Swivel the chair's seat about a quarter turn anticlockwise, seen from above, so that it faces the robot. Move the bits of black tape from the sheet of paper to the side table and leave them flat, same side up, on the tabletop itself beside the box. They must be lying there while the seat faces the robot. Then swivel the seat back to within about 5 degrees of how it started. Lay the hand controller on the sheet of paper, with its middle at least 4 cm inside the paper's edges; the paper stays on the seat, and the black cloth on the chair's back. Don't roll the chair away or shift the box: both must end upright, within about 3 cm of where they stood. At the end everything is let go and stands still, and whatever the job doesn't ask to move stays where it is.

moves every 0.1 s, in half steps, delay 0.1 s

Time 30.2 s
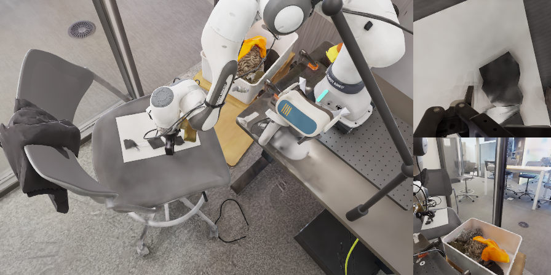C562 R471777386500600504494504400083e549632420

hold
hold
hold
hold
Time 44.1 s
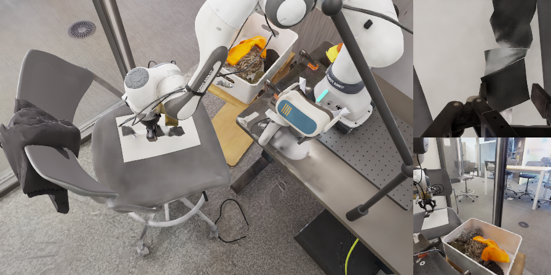C562 R455758389500600504505504400056e550629422

R498504498
R496504500
R496502500
R496502498
R496502498
R496502500
R496502500
R496502500
R496502500
R496502500
R496502500
R496502500
R496502500
R514498519498502500490
R531494537496506500490
R551490558494508501490
R569480572490510503490
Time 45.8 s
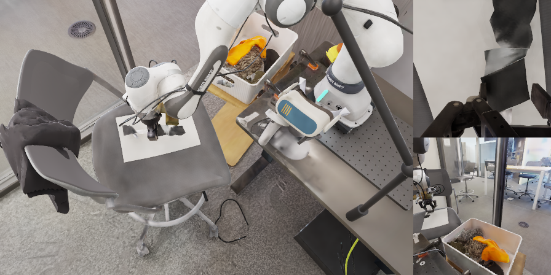C562 R456759392501600503504503400056e551628424

R579472577490510503490
R571468558492508503490
R577464553490508503490
R581464549490508503490
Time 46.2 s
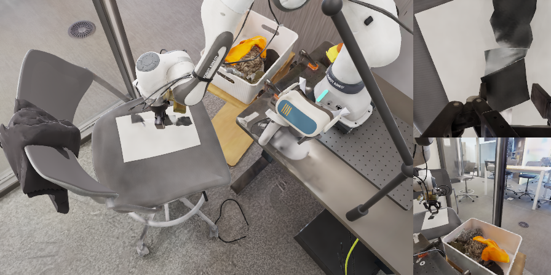C562 R463758403500600500499500400056e554621431

R587464554488508503490
R574468546490506503490
R577468549490506503490
R577466551490508505490
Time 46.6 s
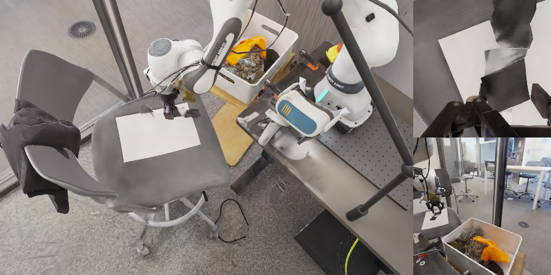C562 R472756412501600497495497400056e559614436

R583466557490508505490
R570468546492508505490
R573466548492508505490
R575464550492508505490
